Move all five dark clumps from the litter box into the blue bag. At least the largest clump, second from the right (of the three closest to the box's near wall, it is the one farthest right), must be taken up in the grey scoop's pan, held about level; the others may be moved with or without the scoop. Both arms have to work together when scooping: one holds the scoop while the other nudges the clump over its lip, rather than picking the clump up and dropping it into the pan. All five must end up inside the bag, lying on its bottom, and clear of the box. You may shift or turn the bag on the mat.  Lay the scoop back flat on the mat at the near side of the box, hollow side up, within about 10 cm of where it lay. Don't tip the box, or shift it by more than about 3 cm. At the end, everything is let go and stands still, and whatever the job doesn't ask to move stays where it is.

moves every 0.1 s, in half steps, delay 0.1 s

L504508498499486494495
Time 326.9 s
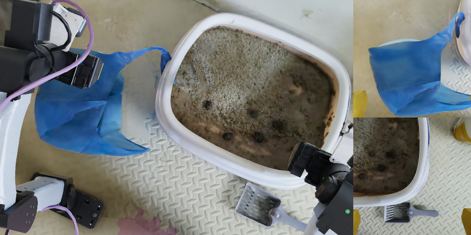C575 R576709288518590540591499459093 L447710343519588543592500461093

L509516496496470486495
L512520493496462482492
L515512489500460480492
L514506487505458481492
L512506488505456481493
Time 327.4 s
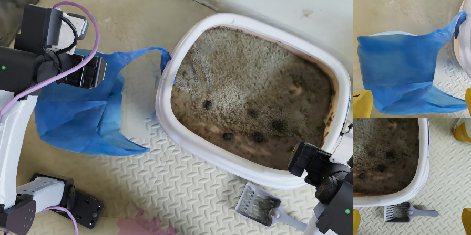C575 R576709288518590540591499459093 L449716341519590540596491475081

L511510491503456481500
L509512492503456481500
L512512493503456481500
L512510493503456481500
L512508493503456481500
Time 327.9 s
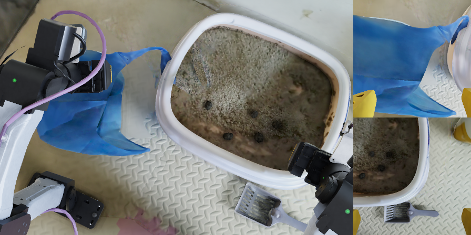C575 R576709288518590540591499459093 L453721337518590540598481497076

L510510493503454481500
L509512492503454481500
L509512492503454481500
L508512494503454481500
L509512496503456481500
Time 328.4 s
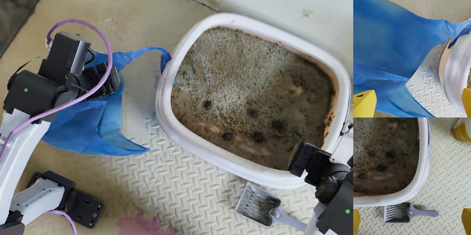C575 R576709288518590540591499459093 L456727334517590541594473521076

L509514496503456481500
L510514493503456481500
L510514493505456481500
L511512495504454479500
L509514496504454479500
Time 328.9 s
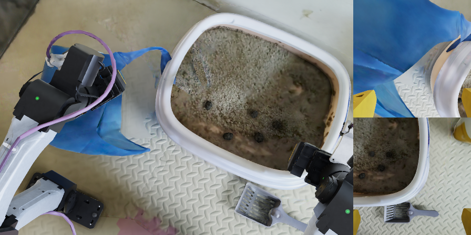C575 R576709288518590540591499459093 L459733330517590541584465542076

L510514498503454481500
L510516498503454481500
L510516498503456481500
L510518498503454481500
L510518498505456481500
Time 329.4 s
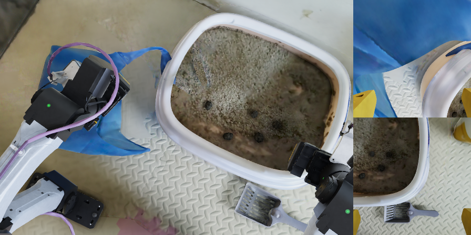C575 R576709288518590540591499459093 L463740328516590541566460564076

L511518500504456479500
L510518502504456479500
L513518505505460481500
L516518506505466482500
L513526514508476488500
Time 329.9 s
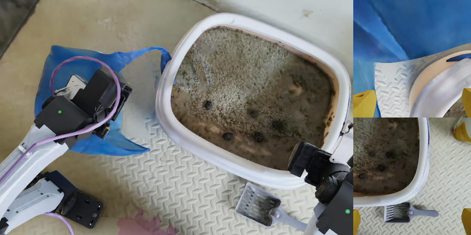C575 R576709288518590540591499459093 L466745326516590541548456576076

L510530522509484492500
L507530525510490493500
L506518524509492496500
L503514521508494499500
L500514520504494500500
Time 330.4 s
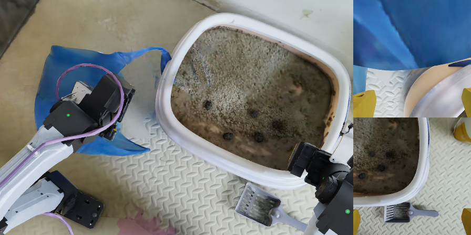C575 R576709288518590540591499459093 L468752327518588543542453578076

L494520516503494503500
L493520514502494504500
L492518512502494504500
L492518512502496504500
L490520513502496504500
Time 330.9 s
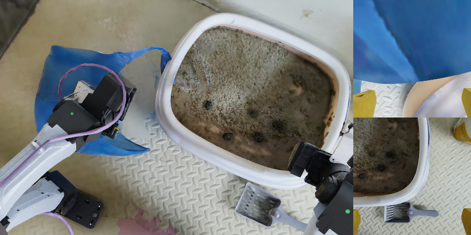C575 R576709288518590540591499459093 L469755329518588544541453579076

L491514510
L495508509
L496504506
L495504504
L495504504
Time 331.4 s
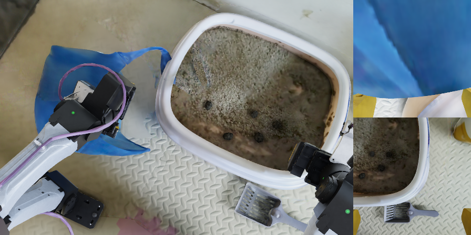C575 R576709288518590540591499459093 L468757330517588544539453579076

L495504502
L495502502
L495502502
L495500504
L495500504
hold
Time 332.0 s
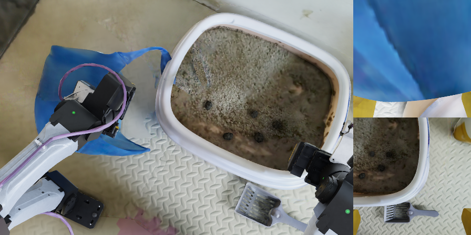C575 R576709288518590540591499459093 L468757330516588544540453579076

hold
hold
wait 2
L487500499498504501500
L474500500498508501500
L459500501498516501500
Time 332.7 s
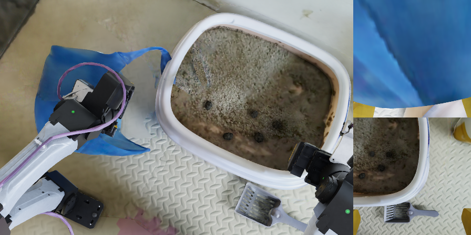C575 R576709288518590540591499459093 L466758331514588544540454579076

L454498498499526498500
L454494498500534496500
L455492498499542494500
L462494497499546494500
L463494496499548494500
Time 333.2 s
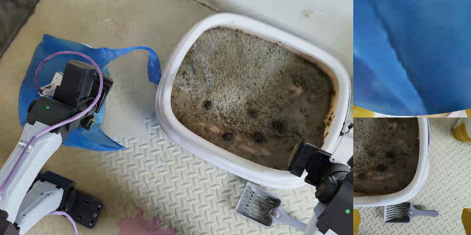C575 R576709288518590540591499459093 L452758335516589544546454576076

L467496495498542495500
L467496495495534493500
L492496491495526493500
L512490488497520493500
L534476478497514493500
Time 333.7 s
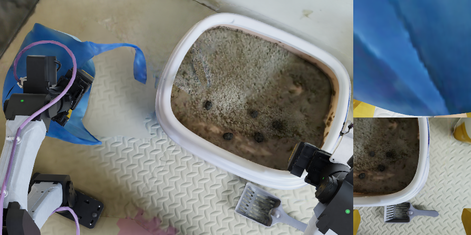C575 R576709288518590540591499459093 L441760337520589540556456570076

L541470469494508492500
L550452461496506491500
L551432456499500492500
L549426463502500490500
L542432466503500492500
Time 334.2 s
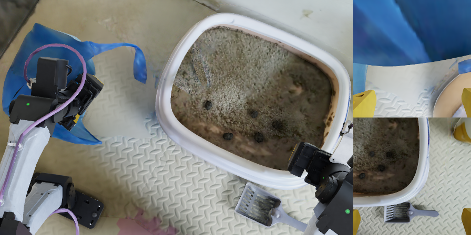C575 R576709288518590540591499459093 L448755332525589538561456565076

L524454474499496494500
L513468479498494495500
L504476485498494495500
L506476489499496494500
L509474490500498496500
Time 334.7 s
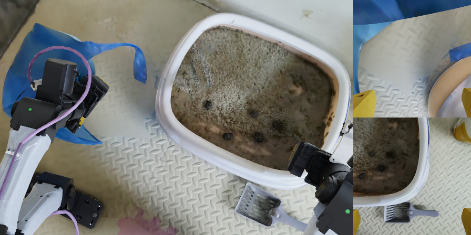C575 R576709288518590540591499459093 L452751330525589538561455565076

L509474490502498495500
L508478492
L504488494
L503496497
hold
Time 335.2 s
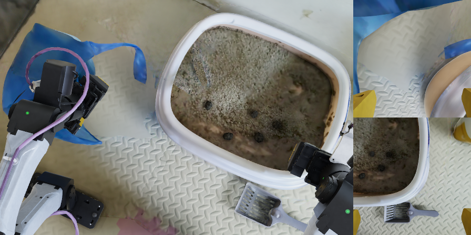C575 R576709288518590540591499459093 L452748329526588539559453566076

hold
hold
hold
L511500500499516507495
L519500498499530513495
L524500500500540520492
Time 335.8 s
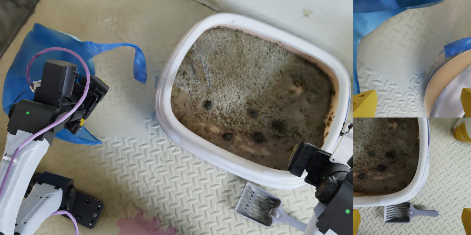C575 R576709288518590540591499459093 L453748328527588539561454564073

L522504501500544524492
L520506500499546527492
L518506501499546527492
L518506501499544529492
L520506500501544528492
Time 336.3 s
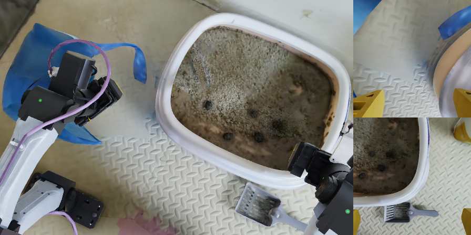C575 R576709288518590540591499459093 L460746329527591531580461545059

L522506499501544528492
L520506502499544529492
L523506503500544530492
L525506502500544530492
L529506501500544530494
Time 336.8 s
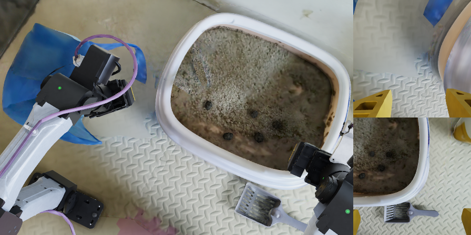C575 R576709288518590540591499459093 L467745329523594525593471521044

L529506502500544530500
L534506503500544530500
L536506502501544532500
L542508501501544532500
L545508502499542533500
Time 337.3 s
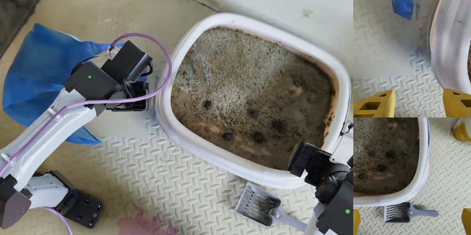C575 R576709288518590540591499459093 L478743330518596521598483493041

L550510504499542533500
L553512507499542533500
L555514506499540533500
L555516506500538530500
L555522506500536530500
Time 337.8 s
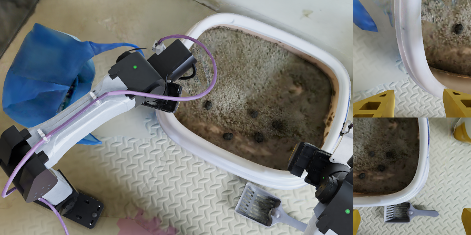C575 R576709288518590540591499459093 L493742331510598518595496468041

L554526509499534529500
L553530512499532527500
L550536515500530524500
L545554518499528522500
L541570519500526520500
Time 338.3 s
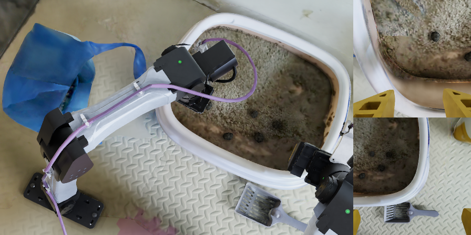C575 R576709288518590540591499459093 L509744334506598517587503450041

L527566517499520518500
L530572518499520513500
L538576523502520510500
L541572524503520507500
L545582524503520507500
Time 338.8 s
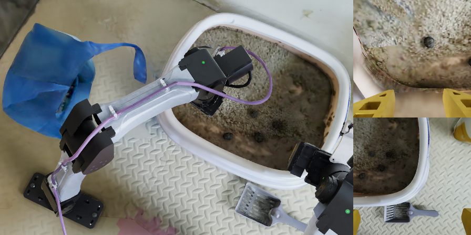C575 R576709288518590540591499459093 L515754335500599514580508441041

L548584525502520505500
L536564523504514505500
L524562520503510503500
L514560516503508503500
L508566514503506503500
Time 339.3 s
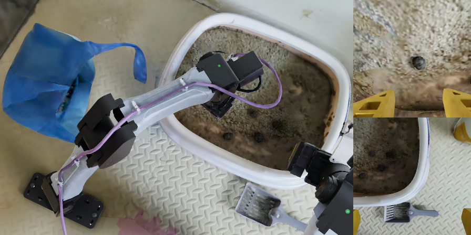C575 R576709288518590540591499459093 L522764337500599514576509436041

L500578509501506508500
L491576504500506511500
L491574504500506511500
L491568504500504509500
L491566504500504509500
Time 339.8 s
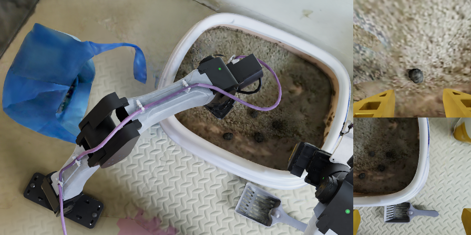C575 R576709288518590540591499459093 L523769338502599515576508435041

L488566503500504511500
L485564500499504512500
L485564500499504512500
L482564499499504512500
L482562499497504512500
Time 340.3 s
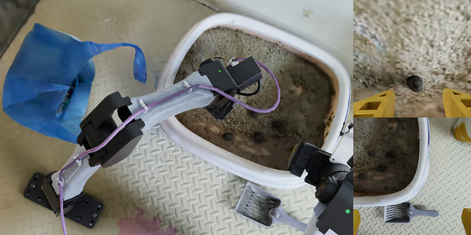C575 R576709288518590540591499459093 L523773338502599515576508435041

L482556499497504512500
L485550500499504512500
L485546500499504512500
L485544500499504512500
L485540500499504512500
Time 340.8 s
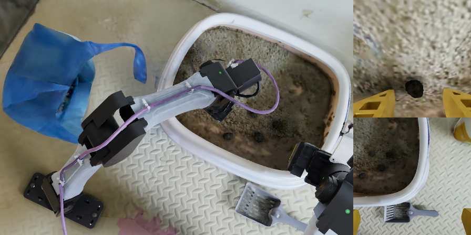C575 R576709288518590540591499459093 L523776338501599514575509435041

L487524501501502506500
L495508502
L500500500500500500500
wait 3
L500500500500500500495
L500500500500500500495
L500500500500500500492
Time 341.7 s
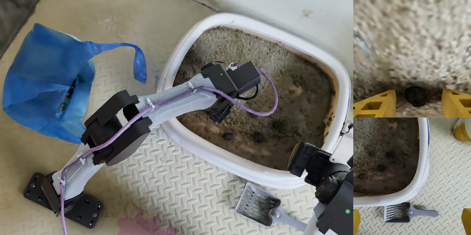C575 R576709288518590540591499459093 L522779337498599513574510434037

L500500500500500500492
L500500500500500500492
L500500500500500500492
L500500500500500500492
L500500500500500500492
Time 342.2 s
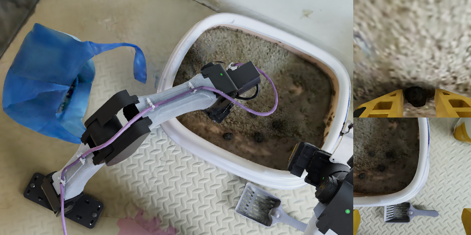C575 R576709288518590540591499459093 L522779337498599513574510434023

L500500500500500500492
L498500501500500500492
L500500500500500500493
L500500500500500500495
L500500500500500500495
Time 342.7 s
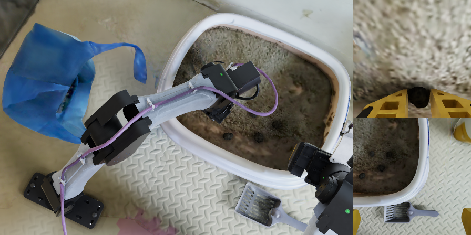C575 R576709288518590540591499459093 L522779337498599513574510434016

L494480496499500503506
L489460494498500505500
L491434495
L494410496
L483402496502508504500
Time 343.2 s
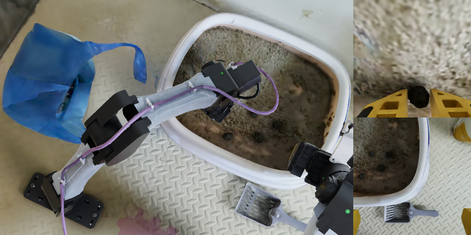C575 R576709288518590540591499459093 L522776338498599513574510434016

L465406494501516506500
L439398485502522510500
L428374486504528509500
L416354487508532508500
L400352487508536509500
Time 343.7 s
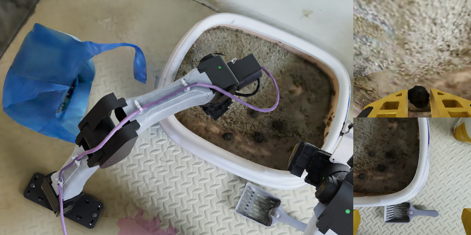C575 R576709288518590540591499459093 L518764336496599514565513425016

L383374492507538512500
L372396493505538515500
L370428493502536519500
L376446495503534521500
L398462492501530517500
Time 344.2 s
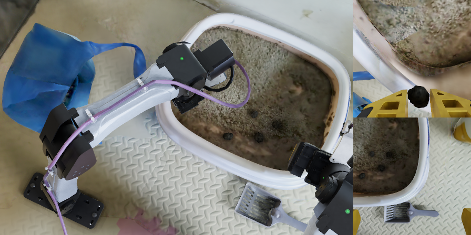C575 R576709288518590540591499459093 L499746337494598519545520413016

L401472493500528520500
L400478496499528522500
L398482497499528522500
L395486500498528525500
L394488503499528527500
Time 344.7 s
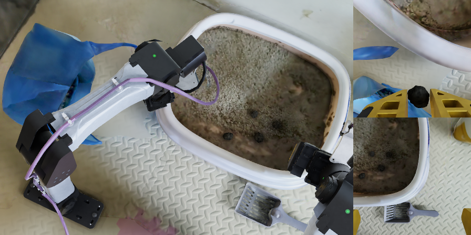C575 R576709288518590540591499459093 L484747338485597519530522407016

L406490504499526527500
L407496508501526528500
L408500510501528528500
L416498513504524524500
L420502522506524524500
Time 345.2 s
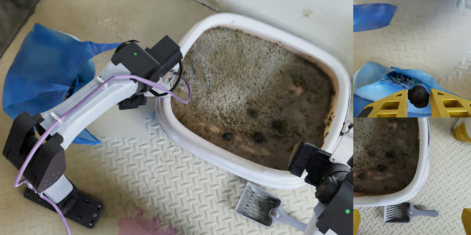C575 R576709288518590540591499459093 L467751339470594517511521403016

L424510527509524525500
L428512525508522523500
L434518524510520524500
L446518526513516520500
L454516524512514519500
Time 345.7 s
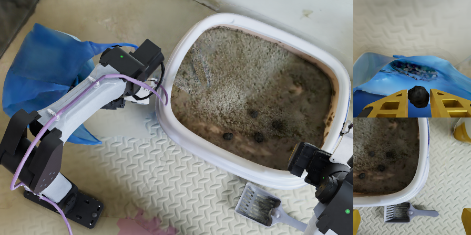C575 R576709288518590540591499459093 L454759342457588520494519402016

L460510524513512514500
L472498521513508510500
L476498515508504509500
L478496510508502508500
L476500506505502507500
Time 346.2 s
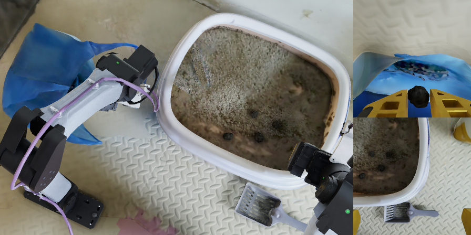C575 R576709288518590540591499459093 L449764344451583525486521403016

L474504500501500508500
L477502501501500508500
L478502501501500508500
L478504499501500508500
L480504498501500506500
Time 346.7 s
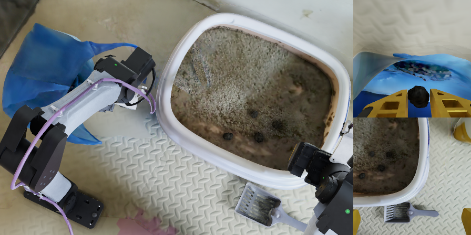C575 R576709288518590540591499459093 L446766344449582526484521403016

L483500501501498506500
L486496502
L487494501
L487492501
L487492501
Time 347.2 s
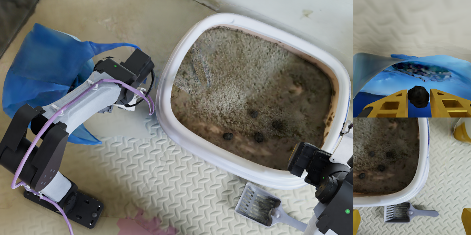C575 R576709288518590540591499459093 L445767344448581526484520403016

L487492501
L491492500
L493494499
L497494497
L497496497
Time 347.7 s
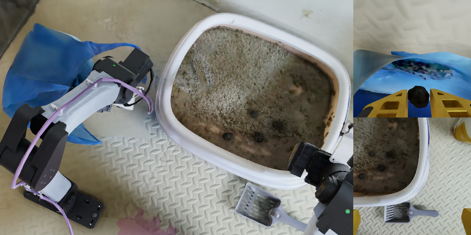C575 R576709288518590540591499459093 L444767345446580526484521404016

L498496496
L498496496
L498496496
L498496496
L498496496
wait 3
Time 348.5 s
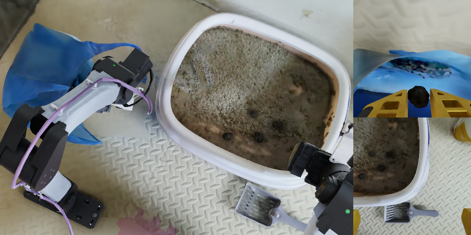C575 R576709288518590540591499459093 L444767344446580525484520403016

hold
L501498502
L493508514505506507500
L483520525508512514500
L470530531507514516500
L462538532505514517500
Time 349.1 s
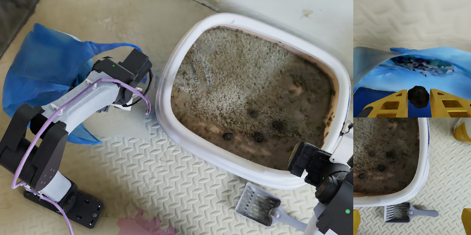C575 R576709288518590540591499459093 L442767345443578527481520404016

L475530528506510513500
L478526529507510510500
L480526529504510509500
L474528525501508508500
L483524521502506505500
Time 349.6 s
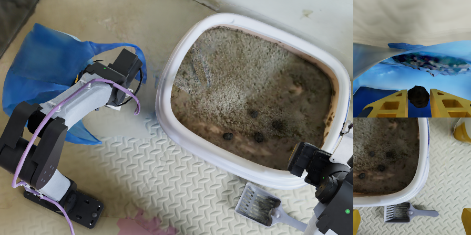C575 R576709288518590540591499459093 L435770348439573531476520405016

L488524518502506505500
L489524514502506504500
L483524512
L482524510500502504500
L485520511
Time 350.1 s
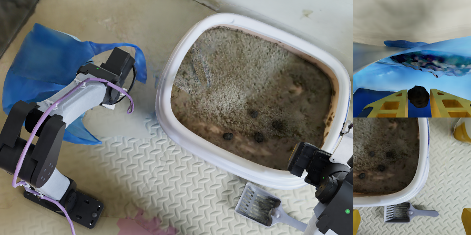C575 R576709288518590540591499459093 L432772349438572531474519405016

L487520510
L491520508
L494518507
L500514509
L501514508
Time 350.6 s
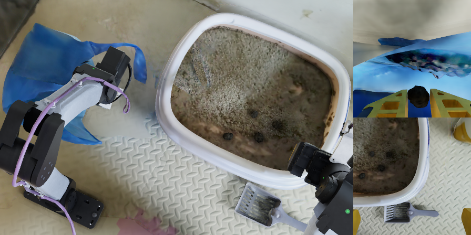C575 R576709288518590540591499459093 L430772350437572531474518405016

L501514506
L501514506
L500514504
L500510504
L499508503
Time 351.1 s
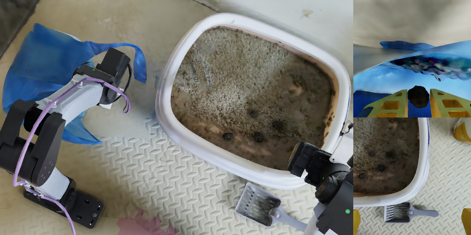C575 R576709288518590540591499459093 L430774351437571532473519406016

hold
hold
hold
hold
L499500498498500501524
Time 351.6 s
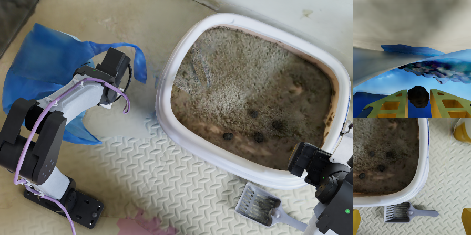C575 R576709288518590540591499459093 L430774351437571533473520406016

L499500498498500501524
L499500498498500501515
hold
hold
hold
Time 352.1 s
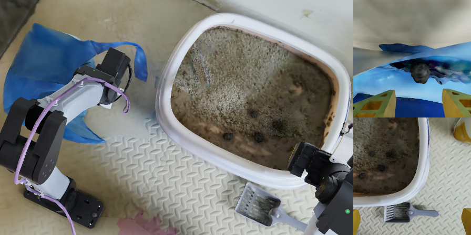C575 R576709288518590540591499459093 L430774351437571533473519406039

L513496485497496499500
L526492475496492495500
L538486468497490493500
L553480470497490488500
L558474473497488484500
L558474468495486478500
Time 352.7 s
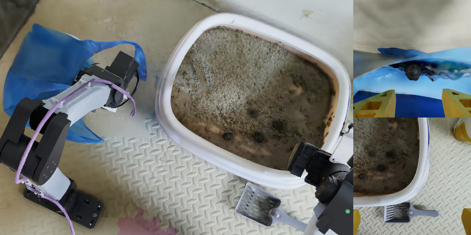C575 R576709288518590540591499459093 L434773348437572531475518405039

L553468466491486475500
L549464461488486473500
L550444461486492469500
L556426458485496465500
L572406455484502459500
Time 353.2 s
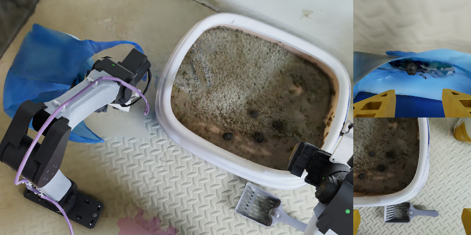C575 R576709288518590540591499459093 L443768345444579525481517403039

L584396452484504454500
L590412452483506457500
L590430452483504462500
L587442453482502464500
L590450456483500466500
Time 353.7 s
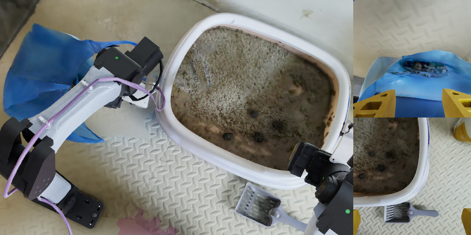C575 R576709288518590540591499459093 L458753342464590524478517404039

L594458461482500469500
L597466462480502469500
L574478465483500477500
L574478465485500476500
L581476467484500474500
